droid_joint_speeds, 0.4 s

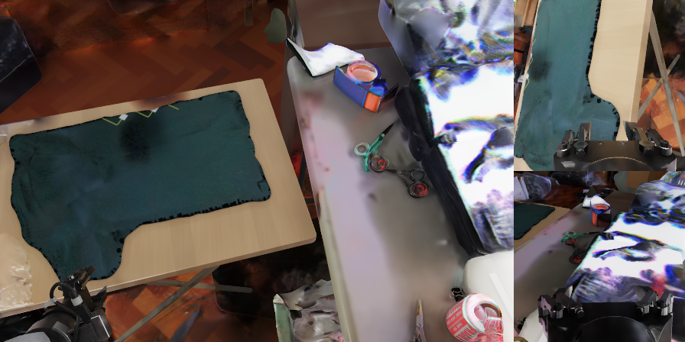R joints -106 25 93 86 36 -27 -68, 426 -565 233, 72 39 -58, 50 -86 5, 88. L joints 98 29 -25 -134 -56 26 -31, 422 304 73, 69 -1 -72, -68 -33 -65, 47. Camera 115 0 940, 54 -2 -84, -3 -100 0

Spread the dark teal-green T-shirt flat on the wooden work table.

[0.00, 0.00, 0.00, 0.00, 0.00, 0.00, 0.00, 0.00, -1.11, 0.51, 1.02, -0.11, 0.03, -0.60, 0.42, 0.32]
